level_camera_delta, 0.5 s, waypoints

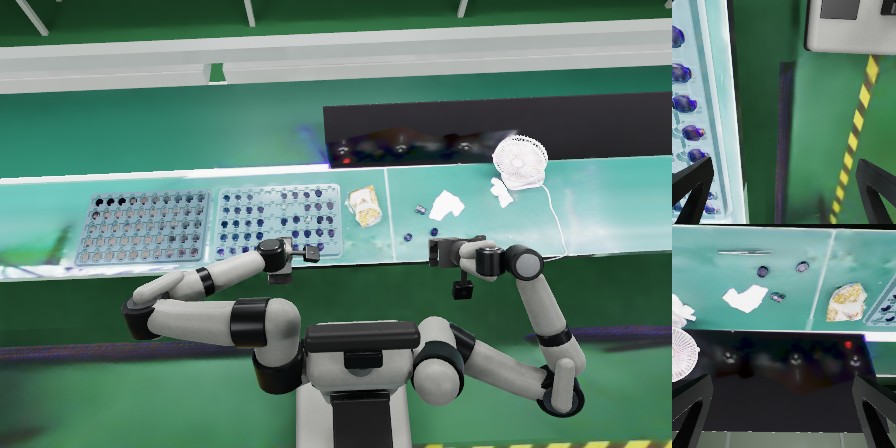R 267 957 424, -3 83 55, -100 1 -6, 89. L -177 1128 434, -2 100 -2, 7 -1 -100, 89. Camera 1280, -2 89 46, 100 2 0

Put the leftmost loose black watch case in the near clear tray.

L549510522501513499464
